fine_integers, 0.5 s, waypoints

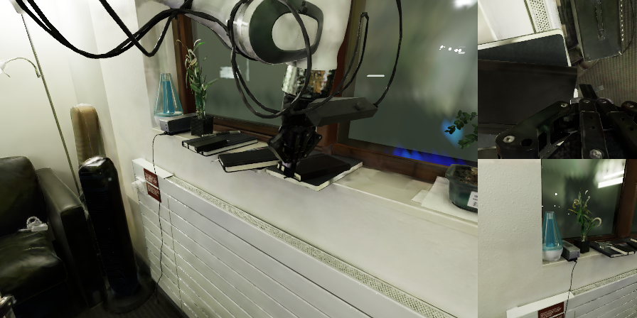R 634 -223 35, 5 17 -98, -96 29 0, 0. Camera 189 -489 250, 69 64 -34, 68 -74 -2
63425,-22264,3450,-17789,24079,1594,17

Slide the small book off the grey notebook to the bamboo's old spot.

65351,-25090,3074,-20446,22265,1604,0
